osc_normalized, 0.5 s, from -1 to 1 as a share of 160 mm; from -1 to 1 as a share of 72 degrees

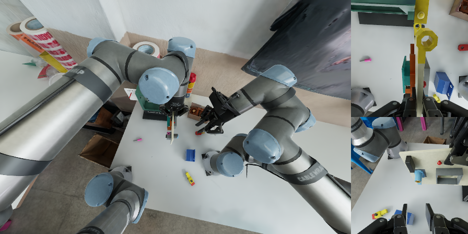R 181 -157 313, -18 59 -78, 97 -1 -24, 33. L 255 -45 283, -26 7 -96, -16 -99 -3, 8. Camera 69 6 762, 37 -13 -92, -15 -99 7

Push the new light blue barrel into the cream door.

[0.000, 0.000, 0.000, 0.000, 0.000, 0.000, 0.24, 0.078, -0.010, -0.017, -0.005, 0.007, -0.001, 1.00]
